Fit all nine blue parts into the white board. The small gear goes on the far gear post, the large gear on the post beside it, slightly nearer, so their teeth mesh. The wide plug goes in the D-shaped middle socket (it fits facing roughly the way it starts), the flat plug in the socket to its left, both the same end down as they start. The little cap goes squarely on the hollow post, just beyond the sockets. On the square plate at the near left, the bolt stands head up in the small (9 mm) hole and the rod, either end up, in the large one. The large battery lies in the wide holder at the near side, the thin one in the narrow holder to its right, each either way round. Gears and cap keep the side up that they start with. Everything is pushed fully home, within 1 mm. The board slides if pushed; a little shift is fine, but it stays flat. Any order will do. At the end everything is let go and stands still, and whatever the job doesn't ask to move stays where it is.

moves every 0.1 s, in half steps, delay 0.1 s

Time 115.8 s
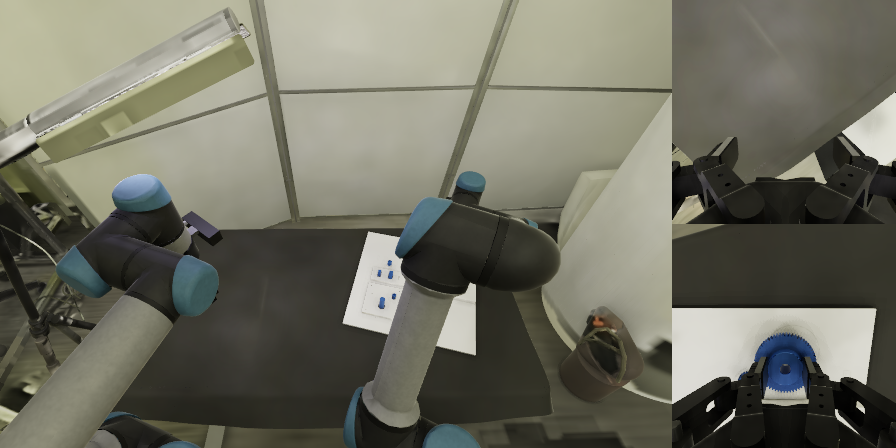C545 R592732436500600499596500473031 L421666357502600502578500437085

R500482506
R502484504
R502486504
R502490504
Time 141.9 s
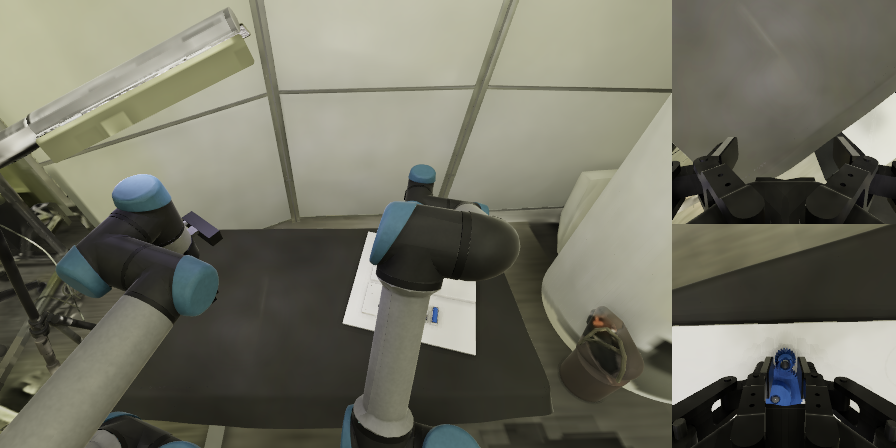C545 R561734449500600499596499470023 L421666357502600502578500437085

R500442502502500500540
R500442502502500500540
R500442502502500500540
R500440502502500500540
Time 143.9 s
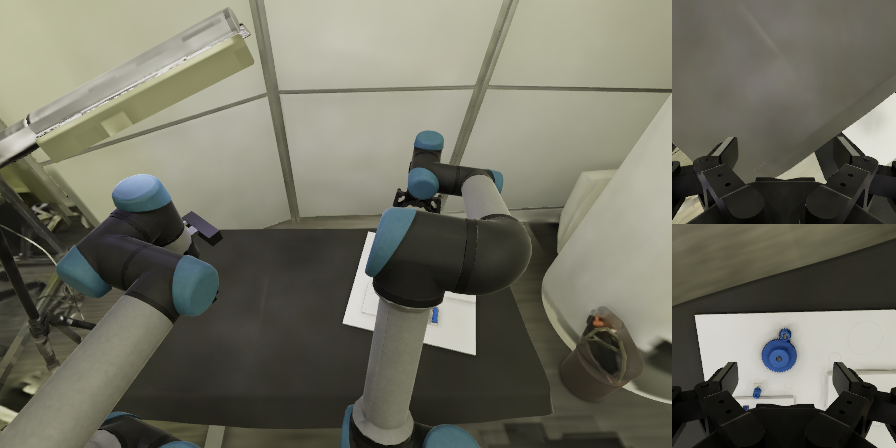C545 R561706449501600500596499470085 L421666357502600502578500437085

R500480502
R500486500
R498488500
R498490500
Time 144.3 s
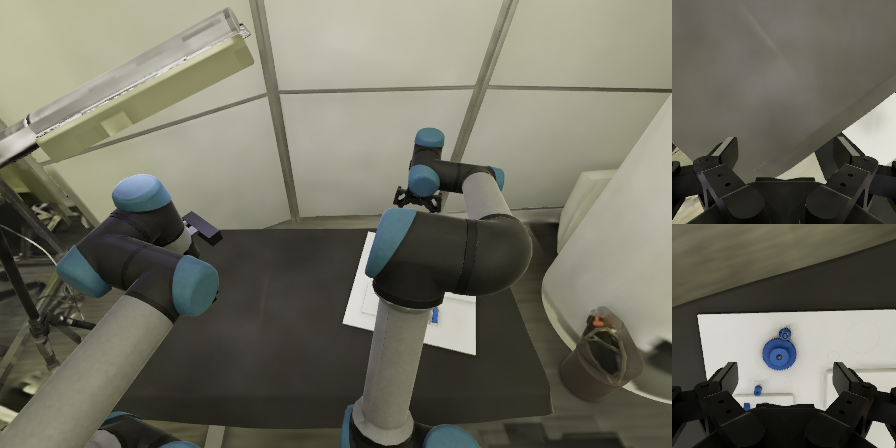C545 R561704449501600500596499470085 L421666357502600502578500437085

R500492500
R500494500
hold
hold
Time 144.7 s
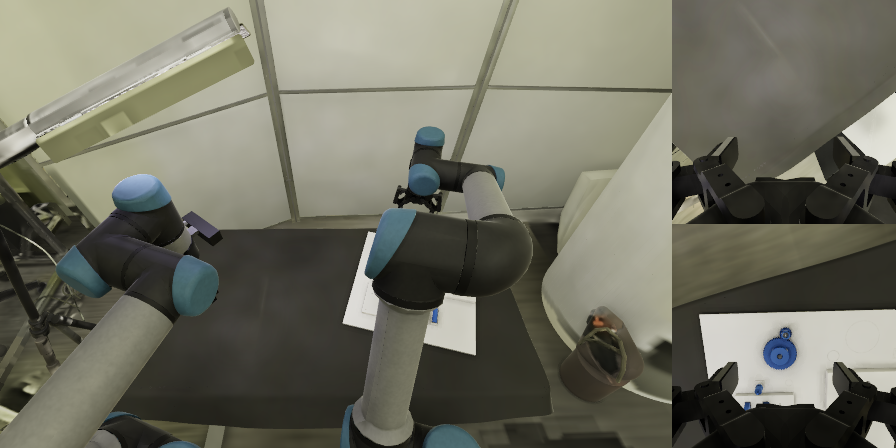C545 R561703449501600500596499470085 L421666357502600502578500437085

hold
hold
hold
hold
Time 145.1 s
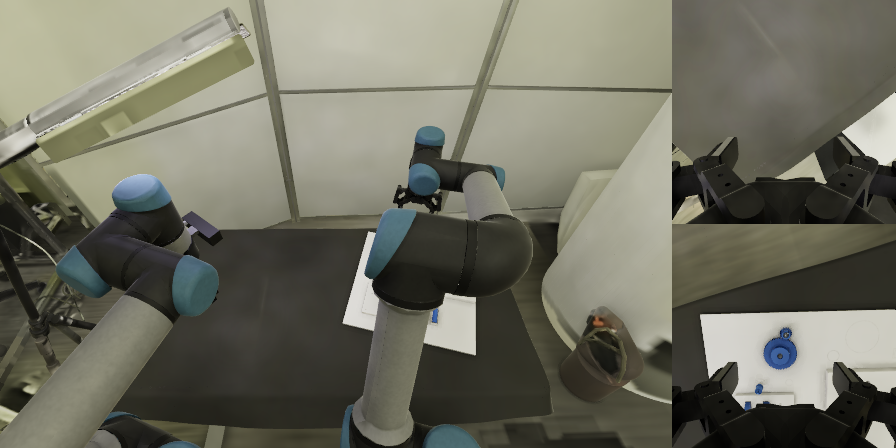C545 R561703449501600500596500470085 L421666357502600502578500437085

hold
hold
hold
hold
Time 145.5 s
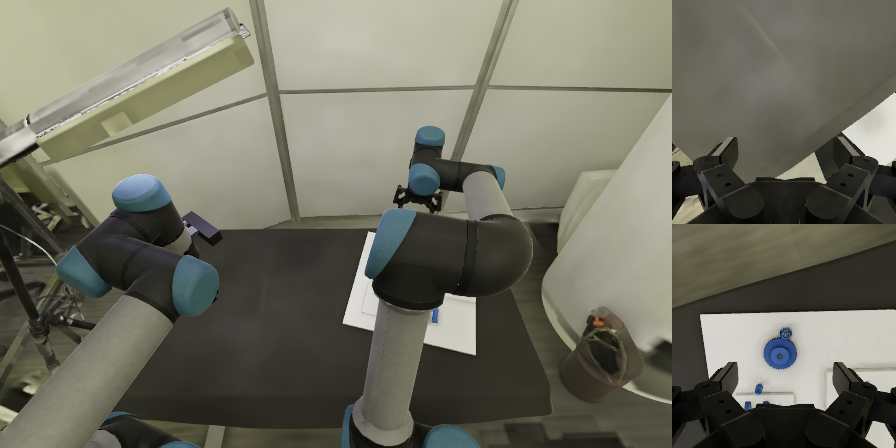C545 R561703449501600500596500470085 L421666357502600502578500437085

hold
hold
hold
hold
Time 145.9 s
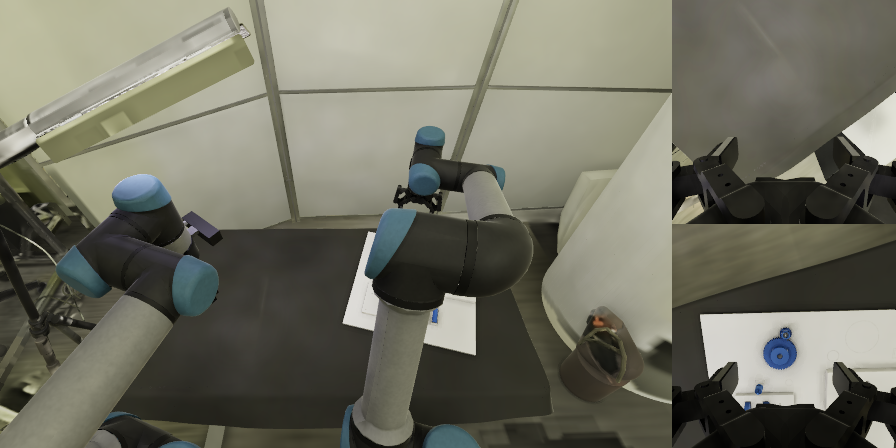C545 R561703449501600500596500470085 L421666357502600502578500437085

done
